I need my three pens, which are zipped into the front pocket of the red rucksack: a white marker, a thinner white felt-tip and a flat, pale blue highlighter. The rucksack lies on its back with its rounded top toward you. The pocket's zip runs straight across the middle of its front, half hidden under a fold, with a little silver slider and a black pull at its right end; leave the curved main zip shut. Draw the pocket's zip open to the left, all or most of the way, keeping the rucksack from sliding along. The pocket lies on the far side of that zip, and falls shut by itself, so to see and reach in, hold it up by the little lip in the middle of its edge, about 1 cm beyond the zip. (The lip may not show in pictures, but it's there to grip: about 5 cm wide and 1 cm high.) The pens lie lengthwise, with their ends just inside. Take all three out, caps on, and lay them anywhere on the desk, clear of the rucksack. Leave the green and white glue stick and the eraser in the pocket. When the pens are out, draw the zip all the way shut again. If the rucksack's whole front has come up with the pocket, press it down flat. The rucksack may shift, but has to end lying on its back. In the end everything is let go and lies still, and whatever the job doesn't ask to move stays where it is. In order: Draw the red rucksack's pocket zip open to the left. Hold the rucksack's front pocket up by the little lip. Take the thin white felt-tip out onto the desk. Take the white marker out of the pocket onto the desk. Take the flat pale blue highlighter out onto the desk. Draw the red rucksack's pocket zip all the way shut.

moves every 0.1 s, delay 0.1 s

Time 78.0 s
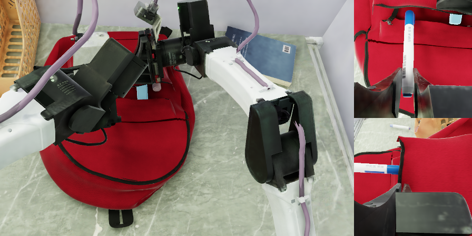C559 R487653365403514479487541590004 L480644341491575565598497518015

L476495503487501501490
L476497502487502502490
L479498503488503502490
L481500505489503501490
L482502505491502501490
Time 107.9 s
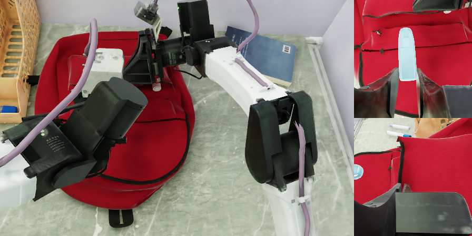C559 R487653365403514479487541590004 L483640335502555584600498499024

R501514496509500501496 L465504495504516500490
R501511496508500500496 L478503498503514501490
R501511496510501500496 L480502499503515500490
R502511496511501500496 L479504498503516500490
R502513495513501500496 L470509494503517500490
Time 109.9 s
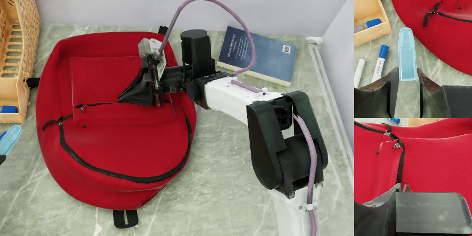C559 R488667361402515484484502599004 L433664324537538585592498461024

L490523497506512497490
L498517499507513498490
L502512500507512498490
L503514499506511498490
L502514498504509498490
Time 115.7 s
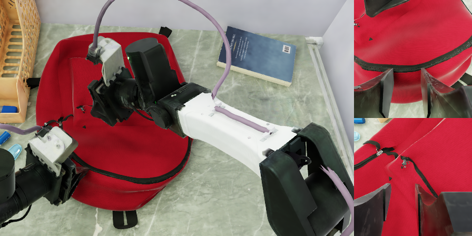C559 R477662350426557536551511586032 L475659320559534573578498438036

R489489500498525491500 L502483510506498497500
R491485505501520494500 L503484509506498497500
R494490507500519494500 L502486507505499498500
R498499507499519493500 L503489506504499498500
R498502507498519493500 L503492504
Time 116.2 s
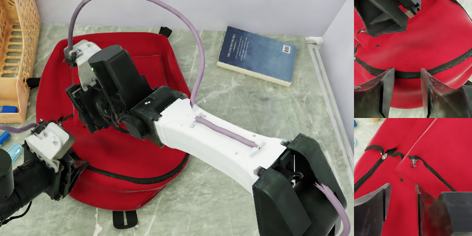C559 R473659347441565548567506574032 L475656322558530576580500439036

R496506506498518493500 L502495502
R494511501497517492500
R494511500497517492500 L501502499
R496509502498515493500 L500502499
R499507505499512496500 L500502499
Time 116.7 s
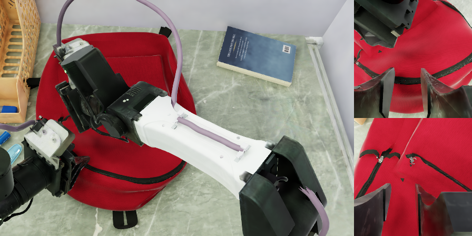C559 R471660346456571555579502561032 L475654322558528576580500439036

R501506507500508497500
R501505508501506499500 L500502499
R498503508502504500500 L500502499
R497502509502504500500
R496502508502503500500
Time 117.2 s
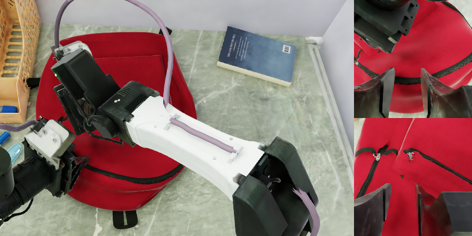C559 R472661345461573556582500557032 L475654322558528576580500439036

R496502508502502501500
R498501505
R498499503
R497497502
R497498502
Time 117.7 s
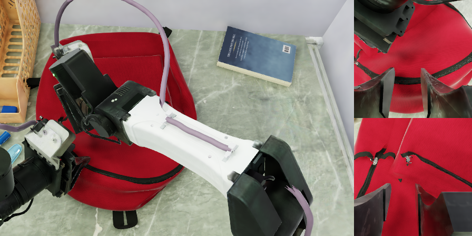C559 R472661347462572557583500556032 L475654322558528576580500439036

R498499501
hold
hold
hold
hold
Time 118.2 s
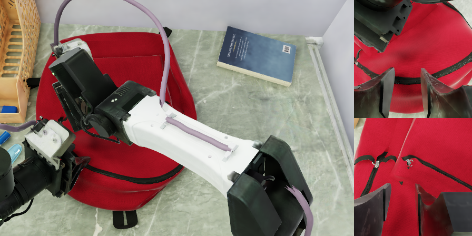C559 R471661348461571558583500556032 L475654322558528576580500439036

hold
R501501499
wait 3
R501501499
hold
R501501499
R500501498
R499507499 L501508503499501501464
R498514500 L502515507498501501464
R497520501 L502524506499501501477
R496525502 L502523505
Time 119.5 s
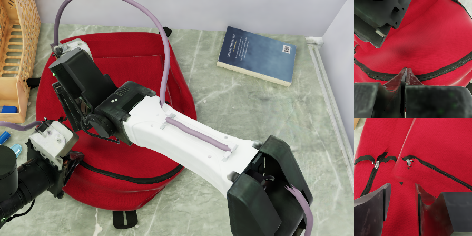C559 R471661348461571558583500556032 L476659323557533575580499439000

R496521501 L502518503505501497500
R497514501 L500517501505501497500
R497506501 L498521497
R497502501 L497522494
R498503500 L495525491497502503500
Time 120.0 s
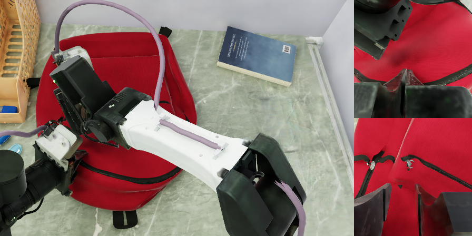C559 R470666348461572558583500556032 L477663326559524577580500440000

R499503500 L494529490495502504500
R499504499 L493532489494502504500
R500503499 L493535488493502505500
R500503499 L492538487491501506500
R500502499 L491541486490501507500
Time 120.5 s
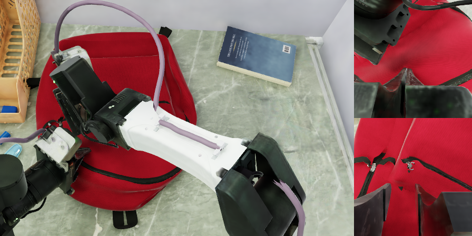C559 R470667348461571558583500556032 L478662328560518578579501439000

L491542485489501507500
L490542484488501508500
L490542483487501508500
L489542482487501509500
L489542482487501509500
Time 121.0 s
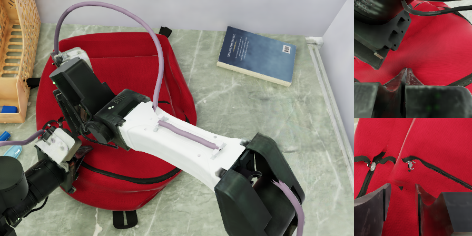C559 R470667348461572558583500556032 L479662328560516579579501439000

L489543482487501509500
L489543483486501509500
L489543483486501509500
L489543482486501509500
L489543482486501509500
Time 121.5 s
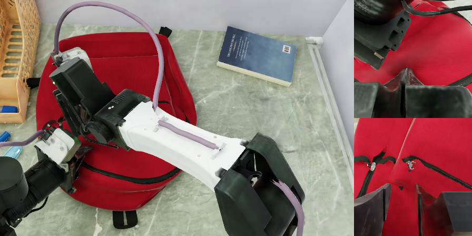C559 R470667348461572558583500556032 L479662328560515579579501439000

R500503498 L489543482486501509500
R500506496 L489543482486501509500
R500510496 L489543482486501509500
R499510497 L489543482486501509500
R499505500 L489543482486501509500
R498504502 L489543482486501509500
R499506503 L489543482486501509500
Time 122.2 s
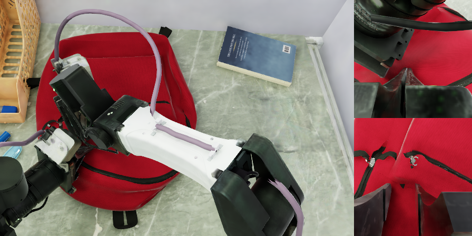C559 R470671346461572557583500556032 L479662328560515579579501439000

R499506502 L489543482486501509500
R500508503 L489543482486501509500
R500509503 L489543482486501509500
R500508502 L489543482486501509500
R501507501 L489543482486501509500
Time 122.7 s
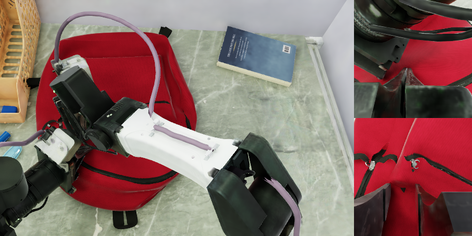C559 R469672347460571558583501556032 L479662328560515579579501439000

R503507500 L489543482486501509500
R503506500 L489543482486501509500
R503506500 L489543482486501509500
R503505499 L489543482486501509500
R503505499 L489543482486501509500
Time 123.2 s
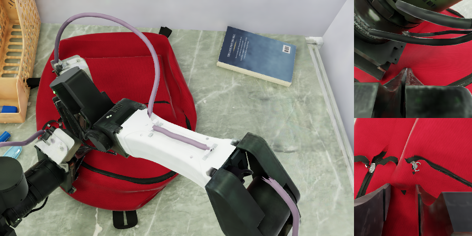C559 R469673347460571558583501556032 L479662328560515579579501439000

R504505499 L489543482486501509500
R504505499 L489543482486501509500
R503504499 L489543482486501509500
R503504498 L489543482486501509500
R503503498 L489543482486501509500
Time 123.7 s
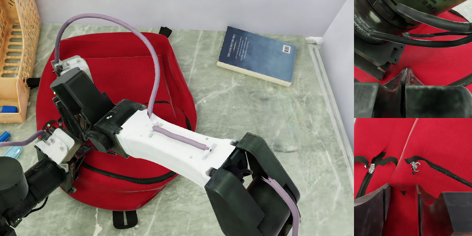C559 R469673348460570559583501556032 L479662328560515579579501439000

R503504498 L489543482486501509500
R503503498 L489543482486501509500
R503503498 L489543482486501509500
R503503498 L489543482486501509500
R503503498 L489543482486501509500
R502503498 L489543482486501509500
R502503498 L489543482486501509500
R502503498 L489543482486501509500
R502503498 L489542482486501509500
R501502499 L489542482486501509500
R501502499 L489542482486501509500
R501502499 L489543482486501509500
R501502499 L489543482486501509500
L489542483486501509500
L490539485487501509500
L491538486487501509500
L491538486487501509500
R499499500501500500467 L491537486487501509500
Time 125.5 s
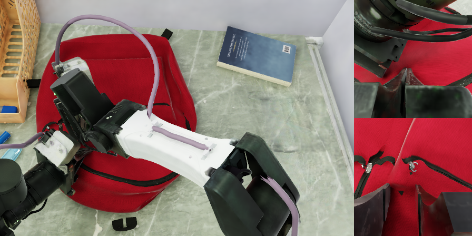C559 R469674347461571558583500556032 L479663327560516578579501439000

R499499500501500500467 L491537486487501509500
R500499500500500500478 L491537486487501509500
R493496499500498503492 L491536486488500509500
R493497499500498503492 L491536486488500509500
R493497499501498503492 L491536486488500509500
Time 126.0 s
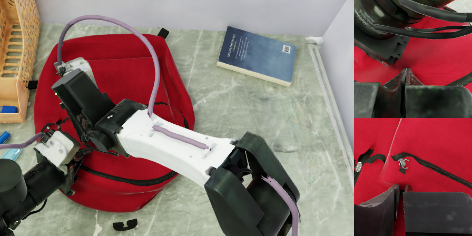C559 R471674348463572559584498554008 L478663327560516578579501439000

R494497500 L491536487488500509500
R494497500 L490536487488500509500
R494496500 L490536487488500509500
R494497500 L491536486488500509500
R502496504496495499492 L491536486488500509500
R511494508492491497492 L491536486488500509500
R523494510488487493492 L491536487488500509500
R532494510486483491492 L490536487488500509500
R543493512486482489492 L490536487488500509500
R552493513487482487492 L491536487488500509500
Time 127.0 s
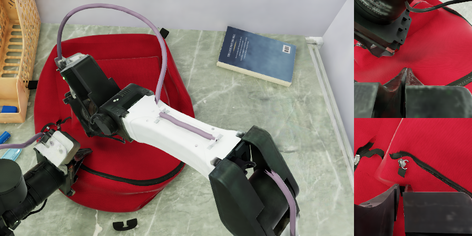C559 R475674349459580542574502567008 L478663327560516578579501439000

R558494514488483486492 L491536486488500509500
R561494515490485485492 L491536486488500509500
R550494513493490488492 L491537486487500509500
R552495513494491488492 L491536487487500509500
R554494514494492488492 L491537487487500509500
